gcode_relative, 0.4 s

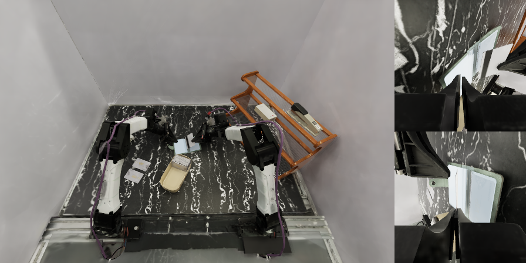R 429 -18 51, 25 83 -49, 11 -53 -84, 1. L 448 91 21, 12 -77 -63, 9 -62 78, 0. Camera -110 -20 812, 62 -2 -79, -1 -100 1

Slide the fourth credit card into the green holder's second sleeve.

T1 G91 G1 X1.8 Y-0.1 Z0.9 A1.9 B-0.1 C0.1 S0.0
T2 G91 G1 X1.8 Y-1.0 Z2.1 A-0.8 B-0.4 C0.1 S0.0
